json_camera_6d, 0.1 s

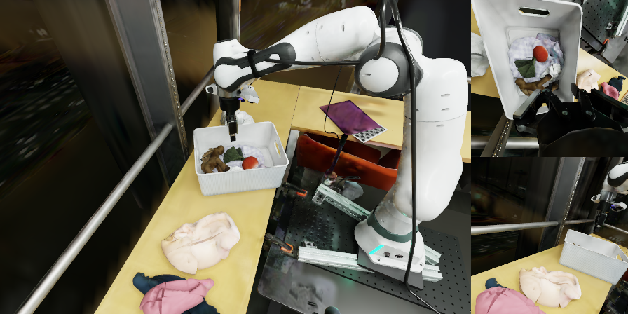R -12 -86 982, 6 84 54, 12 53 -84, 51. Camera 907, 0 -69 -72
{"arm": {"position": [-0.012, -0.086, 0.982], "rotation": [0.991, -0.115, 0.065, 0.117, 0.533, -0.838], "gripper": 0.051}}

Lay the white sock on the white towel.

{"arm": {"position": [-0.026, -0.092, 0.991], "rotation": [0.989, -0.104, 0.102, 0.141, 0.512, -0.847], "gripper": 0.052}}
